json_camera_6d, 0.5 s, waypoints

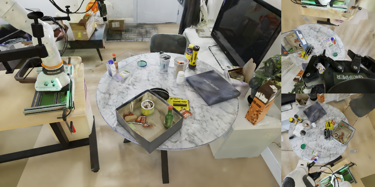R -242 -489 1169, 3 76 65, -36 -60 71, 88. Camera 907, -1 -73 -68
{"arm": {"position": [-0.242, -0.489, 1.169], "rotation": [-0.931, 0.255, -0.260, -0.363, -0.601, 0.712], "gripper": 0.088}}

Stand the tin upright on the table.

{"arm": {"position": [-0.137, -0.438, 1.158], "rotation": [-0.936, 0.241, -0.255, -0.351, -0.637, 0.686], "gripper": 0.088}}
